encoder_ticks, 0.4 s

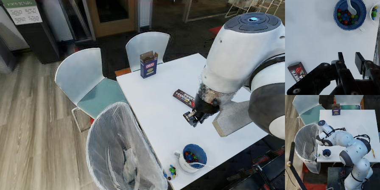R joints 36 5 -1 -133 -7 134 39, 423 274 245, 1 -10 -99, 1 99 -10, 26. Camera 286 562 672, 59 -29 -76, -43 -90 2
2455,2102,2037,538,1968,3576,2492,26

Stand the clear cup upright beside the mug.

2380,2007,1958,460,2024,3594,2285,26
